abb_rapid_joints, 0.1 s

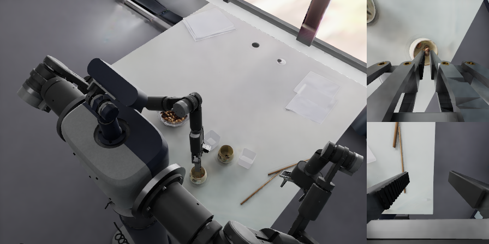R joints -58 64 87 -103 34 135 12, 450 -408 123, -4 1 -100, 1 -100 -1, 75. L joints -116 -107 157 -99 -37 107 -25, 284 -60 90, -22 -30 -93, -83 -45 34, 10. Camera -158 -403 1240, 41 40 -82, 70 -71 0
T_ROB_R: MoveAbsJ [-57.9,64.0,87.5,-103.5,33.9,134.7,11.5], vmax, fine, tool0;
T_ROB_R: g_MoveTo 74.8;
T_ROB_L: MoveAbsJ [-115.9,-106.8,156.6,-98.6,-37.4,106.8,-25.1], vmax, fine, tool0;
T_ROB_L: g_MoveTo 10.0;

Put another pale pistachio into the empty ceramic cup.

T_ROB_L: MoveAbsJ [-115.6,-106.8,157.1,-98.8,-36.9,106.8,-25.5], vmax, fine, tool0;
T_ROB_L: g_MoveTo 6.1;
